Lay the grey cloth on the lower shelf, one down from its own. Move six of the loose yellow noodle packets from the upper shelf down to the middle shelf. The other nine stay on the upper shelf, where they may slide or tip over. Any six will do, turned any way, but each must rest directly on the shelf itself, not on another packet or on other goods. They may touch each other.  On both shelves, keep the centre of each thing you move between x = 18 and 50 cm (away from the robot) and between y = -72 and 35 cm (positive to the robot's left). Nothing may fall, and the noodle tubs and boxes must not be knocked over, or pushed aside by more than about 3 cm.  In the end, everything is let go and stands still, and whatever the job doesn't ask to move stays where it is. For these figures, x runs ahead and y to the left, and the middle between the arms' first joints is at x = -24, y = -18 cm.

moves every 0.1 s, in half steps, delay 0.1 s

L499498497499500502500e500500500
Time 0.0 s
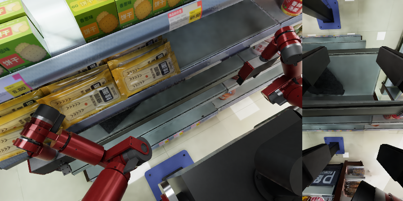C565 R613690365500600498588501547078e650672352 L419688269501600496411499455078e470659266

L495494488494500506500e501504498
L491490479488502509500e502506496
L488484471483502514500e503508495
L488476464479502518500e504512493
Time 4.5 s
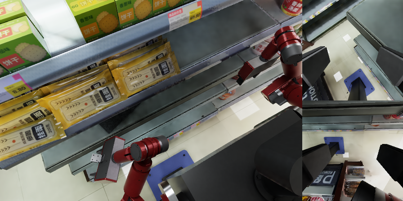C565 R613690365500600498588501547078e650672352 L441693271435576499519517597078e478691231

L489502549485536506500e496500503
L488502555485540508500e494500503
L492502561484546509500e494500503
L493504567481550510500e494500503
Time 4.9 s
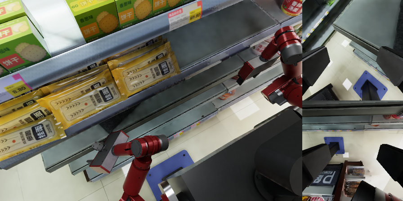C565 R613690365500600498588501547078e650672352 L439694282433573510545529585078e477691232

L495506572478552511500e493500505
L497506576476554514500e493498505
L502508576477556517500e491500504
L506510576477556517500e489500503
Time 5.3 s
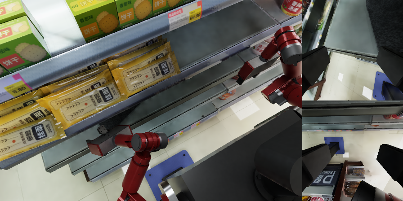C565 R613690365500600498588501547078e650672352 L439695299433570527571548552078e475691233

L508512577477556517500e491498504
L513514577477558517500e491498504
L515516572478556520500e491500504
L517516569480554521500e491500504
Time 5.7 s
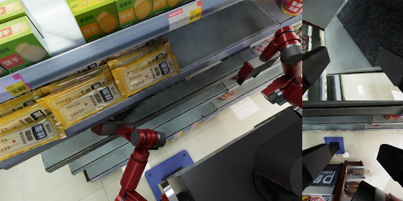C565 R613690365500600498588501547078e650672352 L442699318441567546576565502078e473690233

L521518566481552519500e491498504
L523516563482550520500e493498505
L521516557485546519500e492500502
L522516551488542518500e492500502
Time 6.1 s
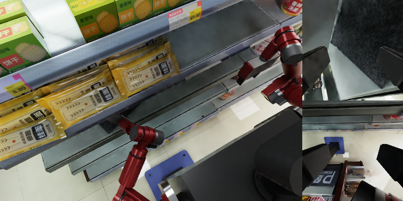C565 R613690365500600498588501547078e650672352 L447702331450565557562573470078e471690234

L521516545489540519500e493500501
L519514540490536518500e493500501
L519512533492530514500e495500502
L515510526496526511500e495500502
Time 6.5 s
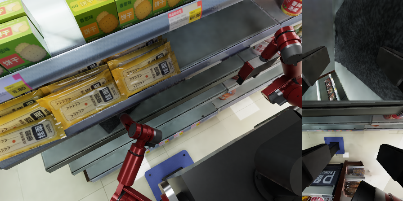C565 R613690365500600498588501547078e650672352 L452705341460563566539577449078e470690235

L512508520497520510500e496500500
L508508514496514507500e498498504
L504504509498508504500e499498502
Le499500502
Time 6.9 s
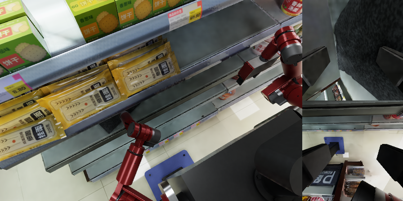C565 R613690365500600498588501547078e650672352 L454706343463563568531578445078e469690235

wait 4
L500502500
L500504500
L501504498
L501506498
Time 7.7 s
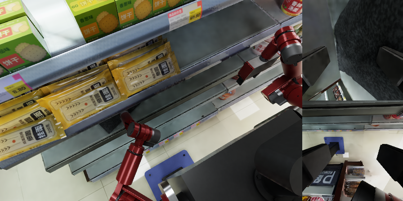C565 R613690365500600498588501547078e650672352 L454707343463563568530578445078e469690235

L500506500
L500506500
L500506500
L500506500
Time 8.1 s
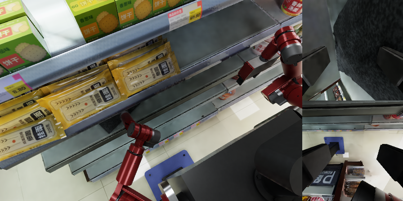C565 R613690365500600498588501547078e650672352 L454708344463563569530578445078e469690234

L500506500
L498506499
L498506499
L500500500
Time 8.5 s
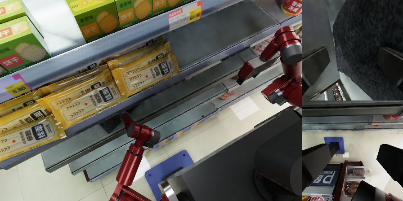C565 R613690365500600498588501547078e650672352 L454708344463563569530578445078e469690234

L500500500
hold
hold
L500502491
L502504480
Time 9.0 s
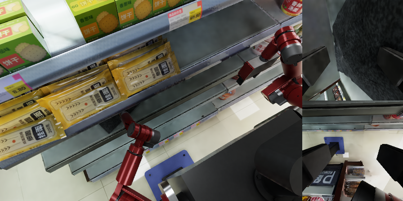C565 R613690365500600498588501547078e650672352 L454708343463563569530578445078e469691233

L503504477
L503504477
L502504476501500503500
L502502476
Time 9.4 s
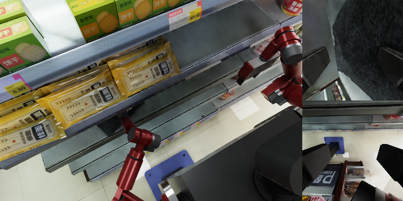C565 R613690365500600498588501547078e650672352 L454708338463562569530579446078e470692229

L503504477502500501500e516508470
L503504477e520508468
L504504475503500499500
L503502477504500502500
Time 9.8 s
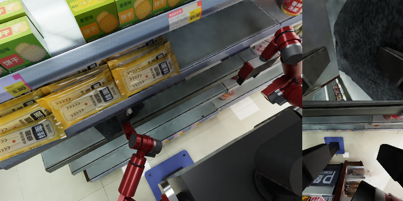C565 R613690365500600498588501547078e650672352 L455708334462560570529580447078e471694223

L503504474504500502500
L503504474504500502500
L503504474504500502500e520506463
L504504475505500503500e525504461
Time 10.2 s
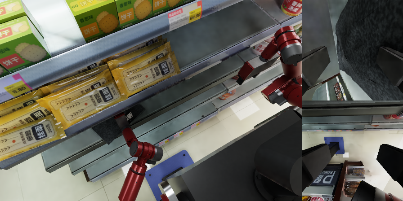C565 R613690365500600498588501547078e650672352 L455708329461557573527582450078e472696217

L505504473504500502500
L504504472504500502500
L503502474505500503500
L505504473505500503500
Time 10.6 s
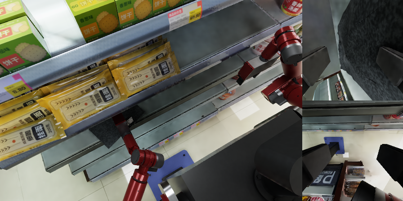C565 R613690365500600498588501547078e650672352 L456707323460553575525585454078e475697209

L505504473507500504500e520500454
L504504472507500504500e523498453
L505506471505500503500
L504504472507500504500
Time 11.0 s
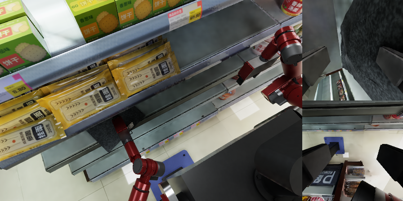C565 R613690365500600498588501547078e650672352 L457707318458547578523589459078e477697200

L504504472509500505500
L505504473509500505500e512494457
L505504473506500506500e515492456
L505504471507498504500
